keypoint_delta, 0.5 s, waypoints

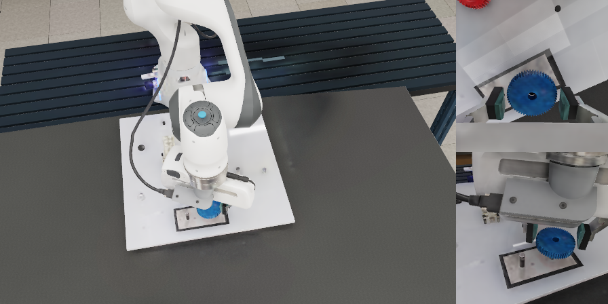R -52 939 565, 0 100 0, 95 0 -31, 57. Camera 985, -1 80 61, 100 1 0

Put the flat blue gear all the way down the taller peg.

R500505500539500486460500512
